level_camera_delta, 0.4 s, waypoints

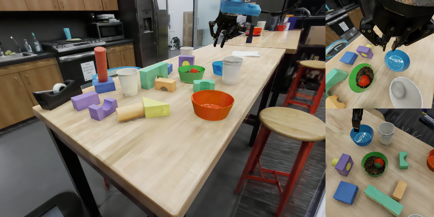R 250 126 798, -14 97 20, 99 15 -3, 29. Camera 262, -2 49 87, 100 4 0

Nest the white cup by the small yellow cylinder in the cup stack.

R430516649520513498499
